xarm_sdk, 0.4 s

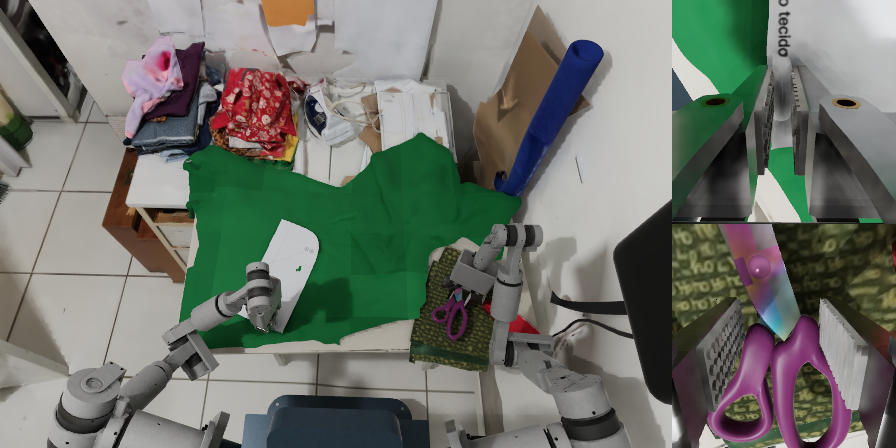R 380 -309 54, -7 4 -100, -43 -90 0, 39. L 301 185 37, -5 5 -100, 93 -37 -7, 8. Camera -44 -7 1256, 47 2 -88, 3 -100 -1
right.set_servo_cartesian([380.3, -308.5, 54.1, -179.9, 4.5, -25.4])
right.set_gripper_position(406)
left.set_servo_cartesian([301.2, 185.4, 37.2, -176.3, -1.5, 68.1])
left.set_gripper_position(86)

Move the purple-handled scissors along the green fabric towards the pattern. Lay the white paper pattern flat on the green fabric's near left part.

right.set_servo_cartesian([380.3, -308.5, 54.1, -180.0, 4.4, -25.4])
right.set_gripper_position(0)
left.set_servo_cartesian([261.0, 262.2, 33.8, -173.5, -4.1, 87.0])
left.set_gripper_position(0)
